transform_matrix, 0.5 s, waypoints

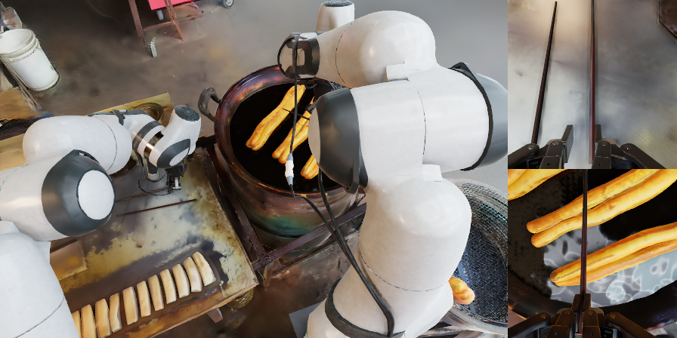R 532 -433 234, -15 -3 -99, 21 -98 0, 7. L 588 81 25, 0 35 -94, 100 -3 -1, 28. Camera -7 -26 965, 51 -17 -84, -32 -95 0
right matrix: 0.965 0.214 -0.150 0.532 0.212 -0.977 -0.031 -0.433 -0.153 -0.002 -0.988 0.234; gripper: 0.007
left matrix: 0.027 1.000 0.004 0.588 0.936 -0.027 0.351 0.081 0.351 -0.006 -0.936 0.025; gripper: 0.028

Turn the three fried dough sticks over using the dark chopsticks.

right matrix: 0.966 0.213 -0.148 0.532 0.210 -0.977 -0.036 -0.433 -0.152 0.004 -0.988 0.234; gripper: 0.000
left matrix: 0.022 1.000 0.005 0.595 0.938 -0.023 0.346 0.076 0.346 -0.003 -0.938 0.011; gripper: 0.029
